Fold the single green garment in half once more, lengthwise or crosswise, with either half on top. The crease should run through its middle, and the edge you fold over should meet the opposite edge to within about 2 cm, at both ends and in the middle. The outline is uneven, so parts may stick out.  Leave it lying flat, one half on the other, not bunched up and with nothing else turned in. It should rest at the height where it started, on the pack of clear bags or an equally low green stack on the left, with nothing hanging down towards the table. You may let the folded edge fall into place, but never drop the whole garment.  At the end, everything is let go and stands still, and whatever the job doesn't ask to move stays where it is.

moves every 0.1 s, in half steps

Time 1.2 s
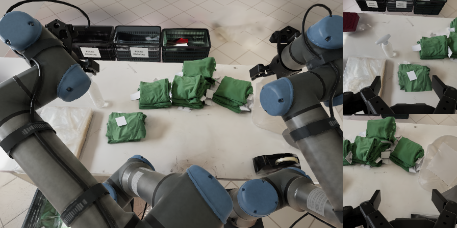C555 R590637385499590543600499505088 L428630382498586550600499504088

L502518498496498500500
L505536494492498499500
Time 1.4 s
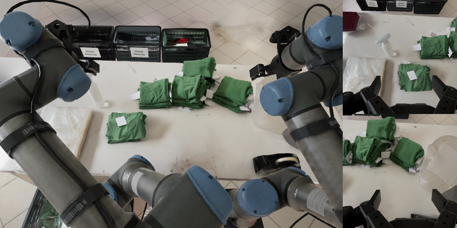C555 R590637385499590543600499505088 L428630381498587550600499505088

L509582489484496498487
L512612485478494497487
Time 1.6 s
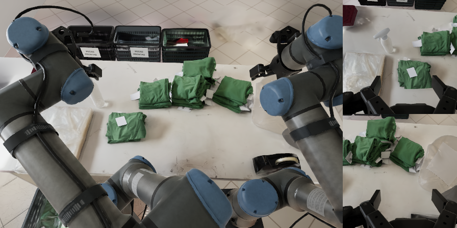C555 R590637385499590543600499505088 L429638380498589545600499506082

L514640485472492497478
L514644485472490497489
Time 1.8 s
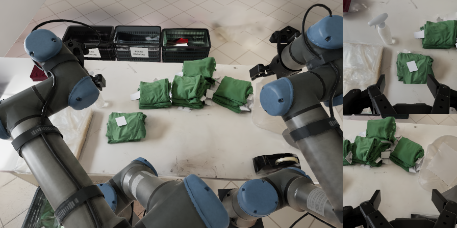C555 R590637385499590543600499505088 L430651379498593537600499509071

L512648487472492497481
L510650487472492497489
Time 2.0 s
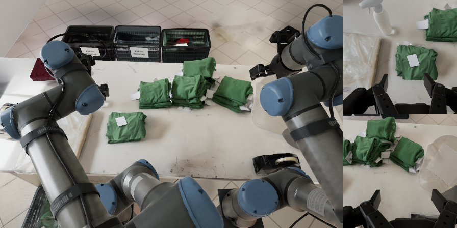C555 R590637385499590543600499505088 L431664378498596528599499512061

L507648491472492497481
L507650491472490497490
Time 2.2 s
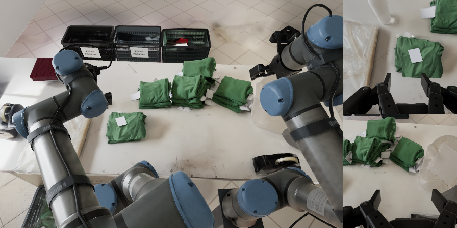C555 R590637385499590543600499505088 L432678377498598520599499515051

L507646493474492497482
L505644494474492497491
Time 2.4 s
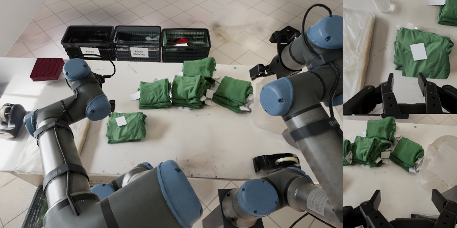C555 R590637385499590543600499505088 L432691376499599512599499517042

L502622496478494497486
L502604496482494498494
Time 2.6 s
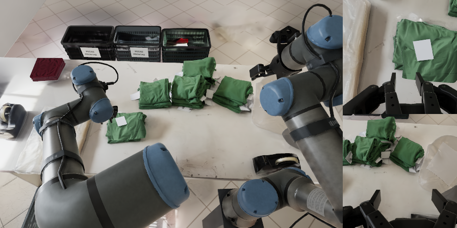C555 R590637385499590543600499505088 L432702376499600505598500519035

L500568498488496499493
L502548498492498499500
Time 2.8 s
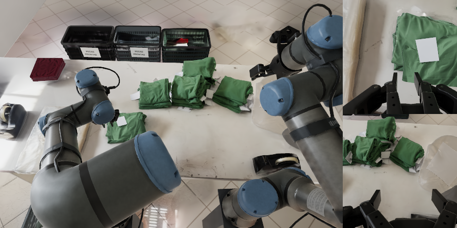C555 R590637385499590543600499505088 L432708376500600501598500521032

L500520500
L500508500
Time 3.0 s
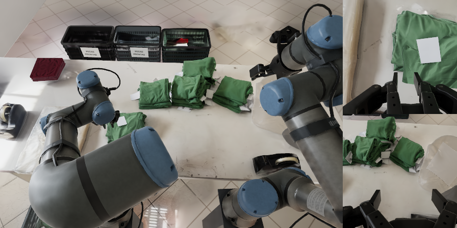C555 R590637385499590543600499505088 L433710375500600500598500520031

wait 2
L500510502
L500520502
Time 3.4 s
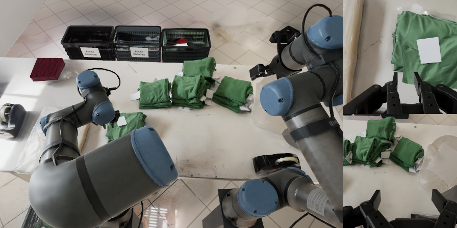C555 R590637385499590543600499505088 L432711376500600500598500520031

L500536502
L502546500
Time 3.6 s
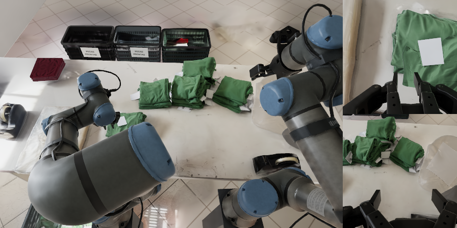C555 R590637385499590543600499505088 L432714376500600500598500520031

L502546500
L502540500500502500500
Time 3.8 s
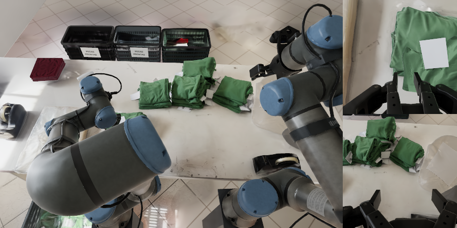C555 R590637385499590543600499505088 L432718376500600500598500520031

L500526500
L500518500
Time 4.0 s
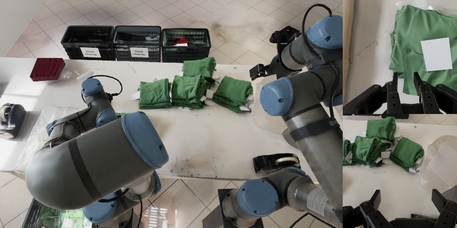C555 R590637385499590543600499505088 L432720376500600500598500520031

L500508500500500500470
L500506500500500500470
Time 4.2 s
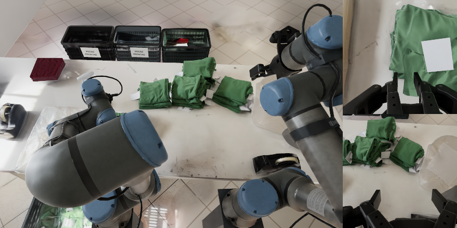C555 R590637385499590543600499505088 L432721376500600500598500520023

L500502498500500500470
L500502498500500500486
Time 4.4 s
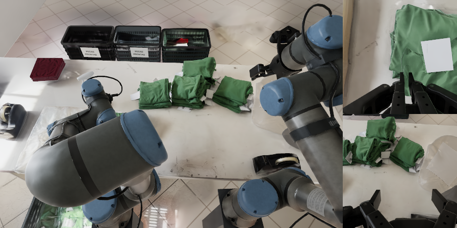C555 R590637385499590543600499505088 L432721376500600500598500520009

L500500498500500500491
L502500500500500500491
L498490502498500504491
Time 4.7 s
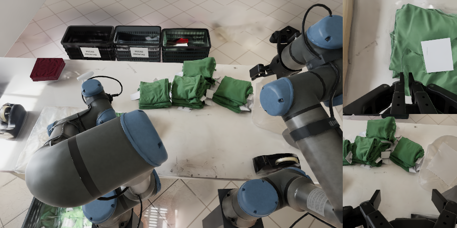C555 R590637385499590543600499505088 L432721376499600500598501520009

L494482501497500510491
L491456505495500524491
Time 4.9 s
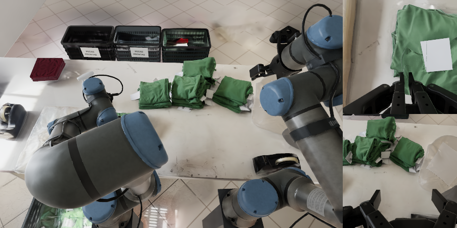C555 R590637385499590543600499505088 L432719376496600499598504520009

L491436507494500534491
L509422511493500540491
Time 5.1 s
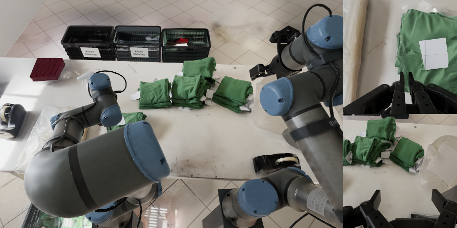C555 R590637385499590543600499505088 L431713376485599497597516519009

L523424513493500540491
L547434513493500540491
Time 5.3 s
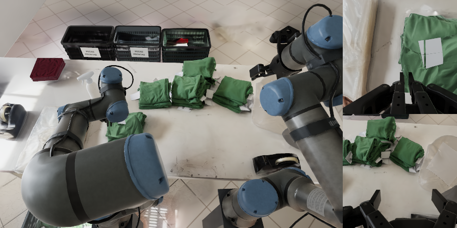C555 R590637385499590543600499505088 L434707377473596494594528519009

L555440514494500538491
L567456514492500535491
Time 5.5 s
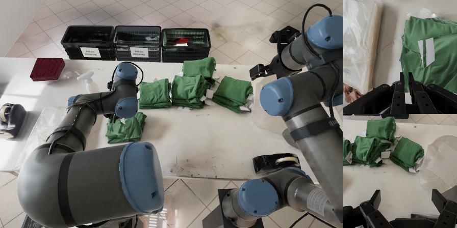C555 R590637385499590543600499505088 L438703378464593493591537518009

L571466516492500533491
L577488517492502533491
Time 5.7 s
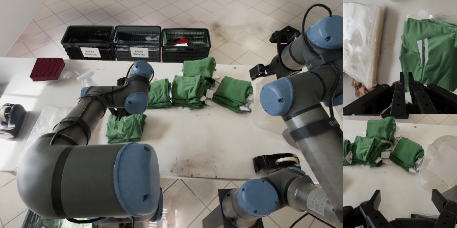C555 R590637385499590543600499505088 L445699380452587490585549517009

L577502517494502534491
L571526514494500534491
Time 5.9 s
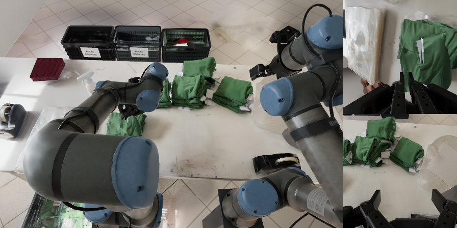C555 R590637385499590543600499505088 L452700381443581489580558515009

L565540515494500534491
L553558512494500534491
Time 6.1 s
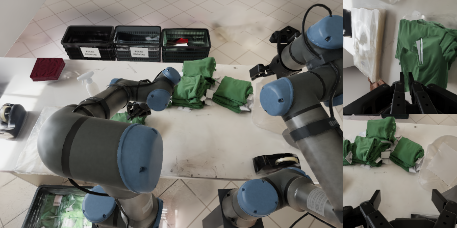C555 R590637385499590543600499505088 L458704382435575487573567514009

L545562511494500536491
L532558506494500532491
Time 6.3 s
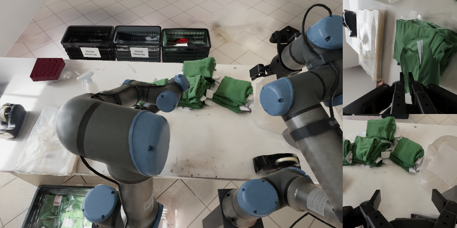C555 R590637385499590543600499505088 L461709383427567485565574513009

L525550507495500528491
L516534504496500518491
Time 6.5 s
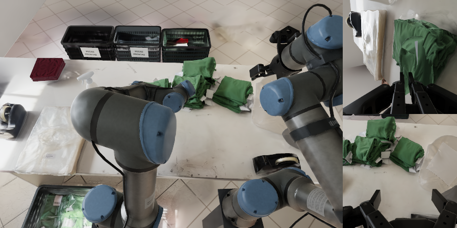C555 R590637385499590543600499505088 L463713384422561485559580512009

L512524503496500514491
L504510500
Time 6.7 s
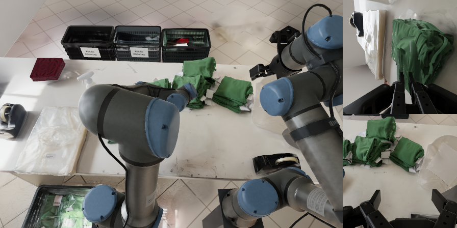C555 R590637385499590543600499505088 L464715384420558484556582511009

L504504500
hold
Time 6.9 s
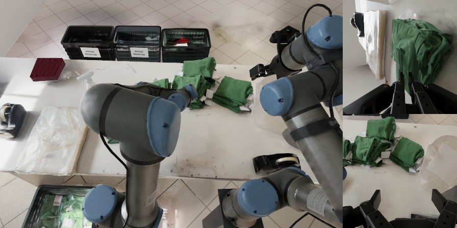C555 R590637385499590543600499505088 L464715384419557484556582511009

hold
hold
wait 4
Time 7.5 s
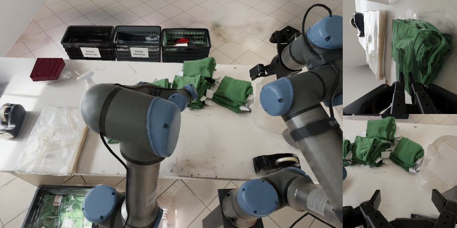C555 R590637385499590543600499505088 L465715384419557484556582511009

L500500500500500500514
L500500500500500500513
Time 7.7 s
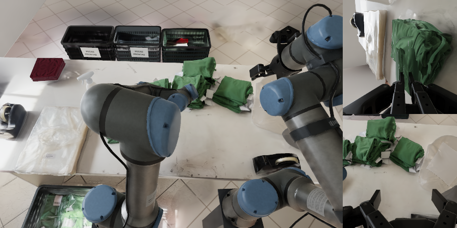C555 R590637385499590543600499505088 L465715384419557484556582511009

L506496503501500494517
L512492503503500488509
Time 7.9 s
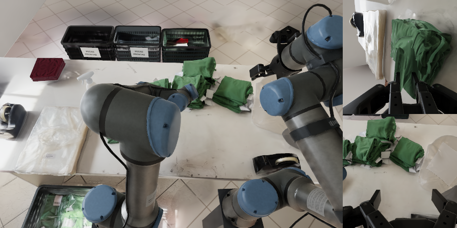C555 R590637385499590543600499505088 L465715384420558484557581511024

L525474507505500476515
L532462506508500469512
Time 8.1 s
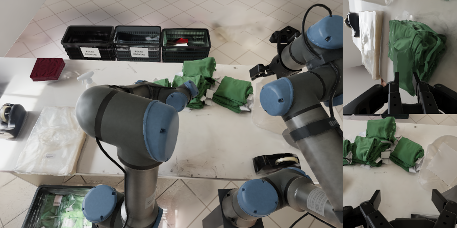C555 R590637385499590543600499505088 L468713384425564485563577512031

L532444506509500461523
L527436507509500459513
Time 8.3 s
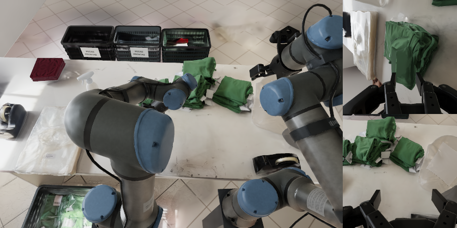C555 R590637385499590543600499505088 L470710385431571487570570514038

L516432504506500462521
L510434503506500466510
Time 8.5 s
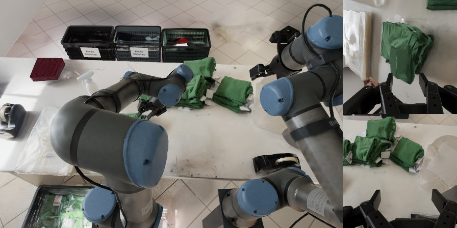C555 R590637385499590543600499505088 L472702385443581488580559515053

L502450502507500477512
L500464502506500483500
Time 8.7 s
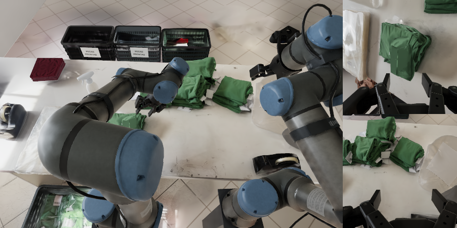C555 R590637385499590543600499505088 L472698385449585490584552516060

L498484500503500492500
L498494498
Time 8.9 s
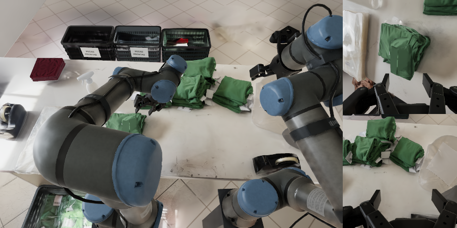C555 R590637385499590543600499505088 L472696385451587491585550517061

hold
hold
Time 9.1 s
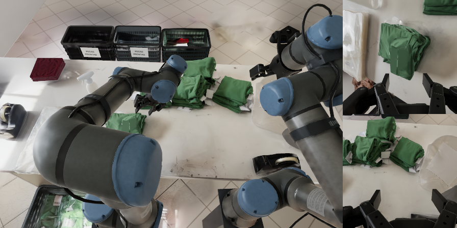C555 R590637385499590543600499505088 L472696385451587491585550517061

hold
hold
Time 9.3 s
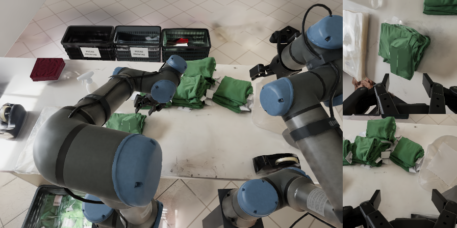C555 R590637385499590543600499505088 L472696385451587491585550517061

hold
hold
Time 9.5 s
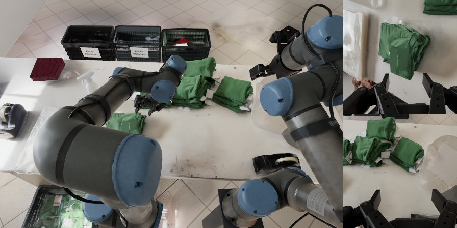C555 R590637385499590543600499505088 L472696385451587490585550517061

hold
hold
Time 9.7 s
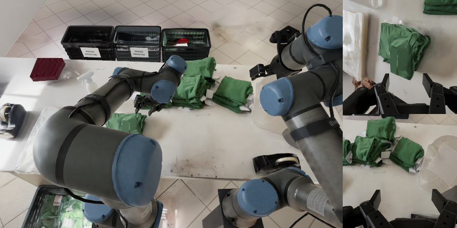C555 R590637385499590543600499505088 L472696385451587490585550517061

hold
hold
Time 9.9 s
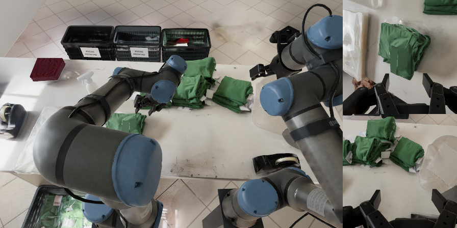C555 R590637385499590543600499505088 L472696385451587490585550517061

hold
hold
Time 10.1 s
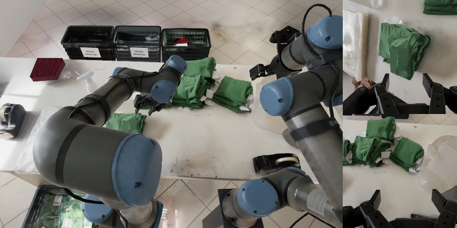C555 R590637385499590543600499505088 L472696385451587491585550517061

done
